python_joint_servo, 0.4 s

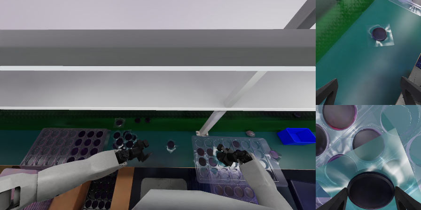R joints 23 -27 -4 86 29 -23 52, 327 -418 85, 20 19 -96, 74 -68 2, 63. L joints 20 61 -80 -105 40 7 -4, 350 143 194, 41 -59 -70, -82 -58 0, 84. Torso joints -30. Base. Camera 164 59 1012, 56 2 -83, 2 -100 -1
right.servo_j([0.399, -0.475, -0.075, 1.497, 0.503, -0.410, 0.906])
right.gripper.move(0.063)
left.servo_j([0.350, 1.062, -1.391, -1.834, 0.706, 0.126, -0.071])
left.gripper.move(0.084)
torso.move(-0.030)
base.move(0.000, 0.000, 0.000)

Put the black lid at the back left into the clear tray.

right.servo_j([0.421, -0.481, -0.095, 1.458, 0.458, -0.378, 0.891])
right.gripper.move(0.050)
